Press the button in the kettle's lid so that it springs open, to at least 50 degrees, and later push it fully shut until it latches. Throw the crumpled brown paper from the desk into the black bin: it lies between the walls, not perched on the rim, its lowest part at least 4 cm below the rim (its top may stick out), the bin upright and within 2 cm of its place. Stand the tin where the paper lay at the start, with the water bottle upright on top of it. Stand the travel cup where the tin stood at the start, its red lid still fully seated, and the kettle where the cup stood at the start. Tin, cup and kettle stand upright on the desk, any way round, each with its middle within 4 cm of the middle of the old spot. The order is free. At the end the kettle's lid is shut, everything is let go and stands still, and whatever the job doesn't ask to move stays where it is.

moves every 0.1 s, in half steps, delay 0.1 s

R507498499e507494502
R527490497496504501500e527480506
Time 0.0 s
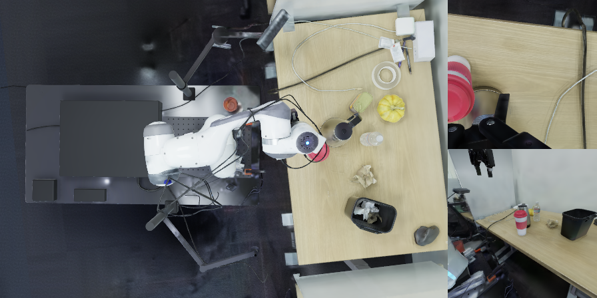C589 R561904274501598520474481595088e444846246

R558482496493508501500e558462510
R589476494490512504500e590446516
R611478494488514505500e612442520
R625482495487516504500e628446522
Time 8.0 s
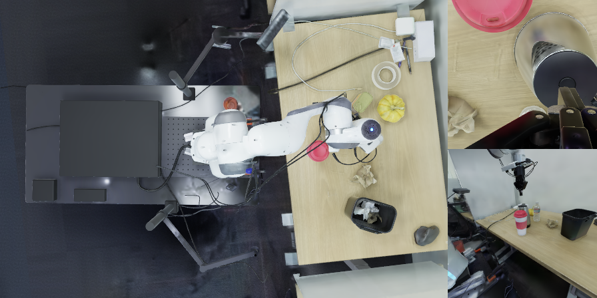C589 R618932268500600500499500600000e502833255

hold
hold
hold
R516516482500508500540
R534530463499516499540
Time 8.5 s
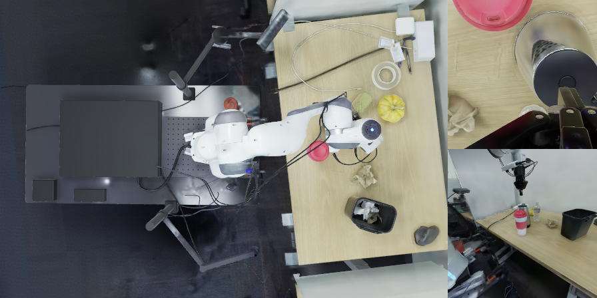C589 R619932267500600500501500600003e504833255

R546540450496520498540
R545538454494520497540
R542532460494520497540
R540532455496522496540
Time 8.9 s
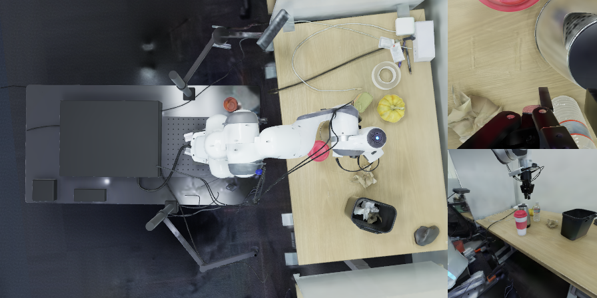C589 R628940257502600497516503599041e513835255

R543536453496522498540
R543536455496520498537
R545534457494520497527
R543532455496520496518
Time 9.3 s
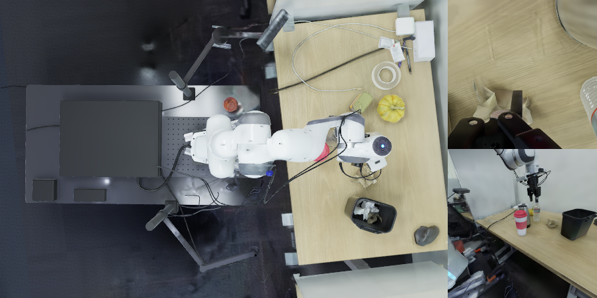C589 R636948248503600494532505595080e522839254

R542534454496520496508
R542534454497520497500
R542536457496520498500
R542534457496520498500
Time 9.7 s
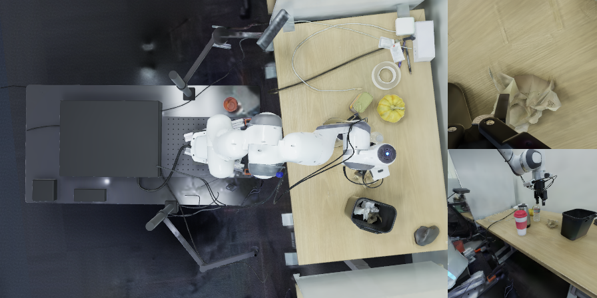C589 R644955238503600491545506589088e531844254

R543534455494520497500
R545534454496520496500
R540532458497518497500
R534526466497516497500
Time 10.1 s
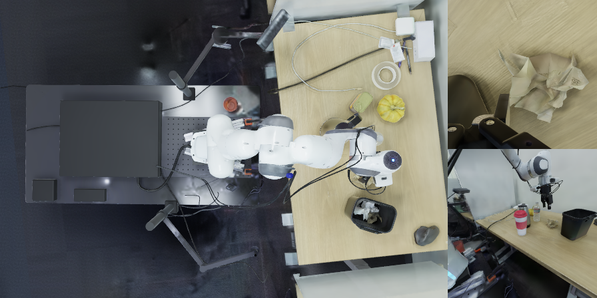C589 R653963229504599487558508581088e540850253

R527518476499514499500
R516508488499508499500
R512508486500506500500
R511510488500506500500
